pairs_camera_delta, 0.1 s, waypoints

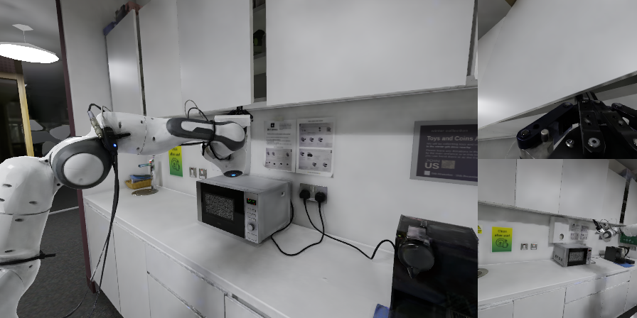R 5 -234 961, 7 -85 52, 99 0 -12, 0. Camera 533, -2 -99 -13

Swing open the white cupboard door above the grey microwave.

position x=-95 y=+12 z=-64 rotation rx=-0.7 ry=-2.9 rz=-0.7 grip=+1
